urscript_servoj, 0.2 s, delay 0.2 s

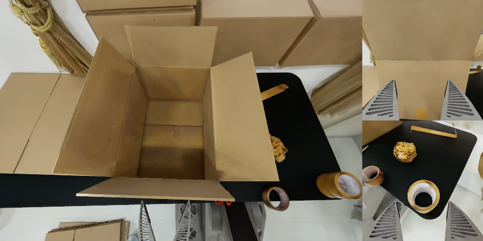R joints -132 -43 52 -133 22 -46 52, 296 -399 124, 42 31 -85, 59 -81 -1, 119. L joints 147 -3 -9 -127 -9 -31 -11, 275 284 202, 99 1 -15, 1 -100 0, 120. Camera 321 238 698, 40 0 -91, 0 -100 0
servoj([-2.3070, -0.7504, 0.9030, -2.3196, 0.3760, -0.8090, 0.8993]) # right
rq_move(3) # right
servoj([2.5612, -0.0487, -0.1585, -2.2127, -0.1522, -0.5457, -0.1865]) # left
rq_move(0) # left

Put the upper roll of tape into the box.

servoj([-2.2024, -0.8017, 0.7153, -2.2317, 0.3594, -0.7750, 0.7959]) # right
rq_move(0) # right
rq_move(1) # left
